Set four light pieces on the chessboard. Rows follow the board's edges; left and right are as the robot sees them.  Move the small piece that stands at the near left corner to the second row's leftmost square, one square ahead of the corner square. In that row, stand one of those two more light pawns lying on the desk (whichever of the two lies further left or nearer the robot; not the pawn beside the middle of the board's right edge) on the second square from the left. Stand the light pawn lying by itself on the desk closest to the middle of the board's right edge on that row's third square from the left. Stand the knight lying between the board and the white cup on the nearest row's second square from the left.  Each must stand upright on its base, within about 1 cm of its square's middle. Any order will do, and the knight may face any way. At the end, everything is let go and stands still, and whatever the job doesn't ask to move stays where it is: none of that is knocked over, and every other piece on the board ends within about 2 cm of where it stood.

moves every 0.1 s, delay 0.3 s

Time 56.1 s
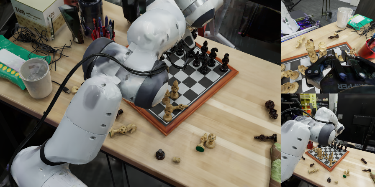C554 R487758479423556470462497592028e483682402

R478472432502507489500
R480492419503507489500
R482506411504506489500
R489523410504505489500
R493534411504504489500
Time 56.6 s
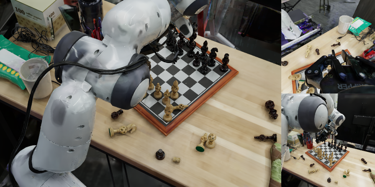C554 R482738466428566476466497594028e471661387

R499543426503503490500
R504547440502502492500
R509550458501501494500
R513551470501501495500
R514548481500500496500
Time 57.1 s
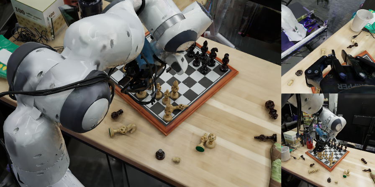C554 R478750434435574483473498596028e455648366

R514545488
R511539494
R508535498499499499500
R506526500
R505518502
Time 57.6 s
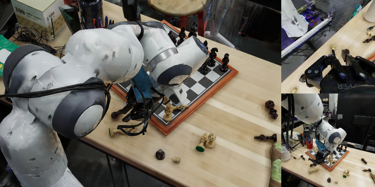C554 R479767425437576484475499597028e454647364

R506509505
R507503507
R508500508
R508499508
R507498508
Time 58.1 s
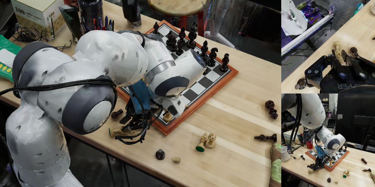C554 R478777422437576484476501597028e457649367

R506498507
R505499505
R503500502
hold
hold
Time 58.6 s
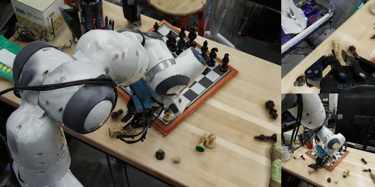C554 R480776424438577484475500597028e457649367

R500499498
R499498498
R499498499
R499497499
R499498499
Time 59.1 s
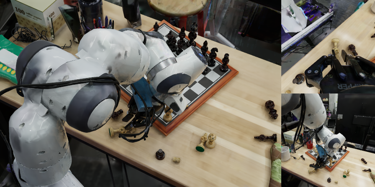C554 R481777425438577483474500597028e458649368

R499498499
hold
hold
hold
hold
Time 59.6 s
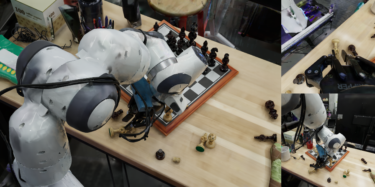C554 R480777424438576483474500597028e458649368

R497503499500500500515
R495507498500500500515
R492512498500500500512
R490517497
R489520496
R490521497
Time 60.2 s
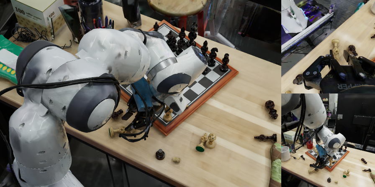C554 R480777424438576483474500596042e459649369

R492519499
R493516500
R495512501502501498500
R496510502503501499500
R497509502503502499500
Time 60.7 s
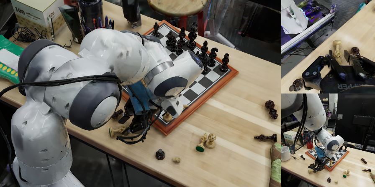C554 R477780423437575481473502596043e459650370

R497509502503502499500
R497509502503502499500
R496507502
R496504503
R497501502
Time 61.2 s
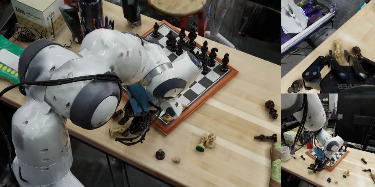C554 R477782423438576481473502596043e459650370

R499499502
hold
R501498500
R501498500
R501498499
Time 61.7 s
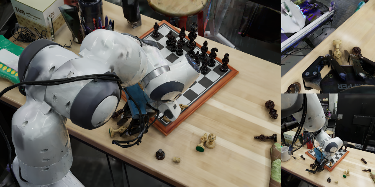C554 R476784423438576483474500597043e459650370

R501498499
hold
hold
hold
hold
hold
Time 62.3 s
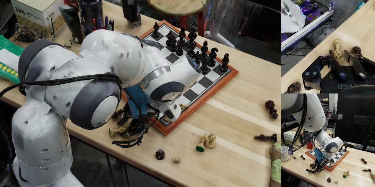C554 R476783423437576484475500597043e459650370

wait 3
R499500499499500500460
R499500499499500500460
R499500499499500500461
R500500499499500500471
R500499499499500500476
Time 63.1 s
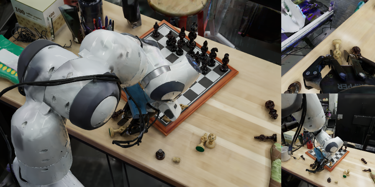C554 R476783423438577484474499597035e459650370

R500499499499500500476
R500493499499500500476
R500487499
R499473501500499497490
R498462503501499494490
R494455510505498484490
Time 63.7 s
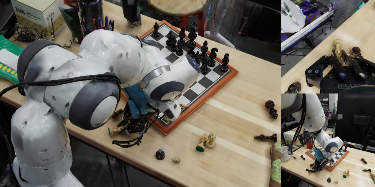C554 R476782423437576484474499597025e457649368

R490452515508496475490
R485456523510493466490
R484461529513492459490
R485469535515491456490
R487474539517491455490
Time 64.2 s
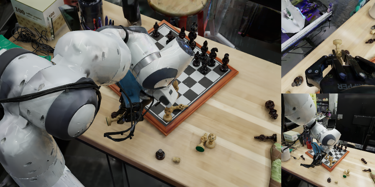C554 R474770428447584487471497596025e447646360

R491479543518490456490
R493481547519490458490
R496484551520489460490
R496486554521489461490
R500490554521489464490
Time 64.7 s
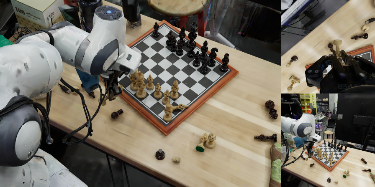C554 R469759443499600500459499591025e424647344

R503493553521490467490
R507497549519490472490
R509499546518491476490
R510503544516491479490
R510506543516492480490
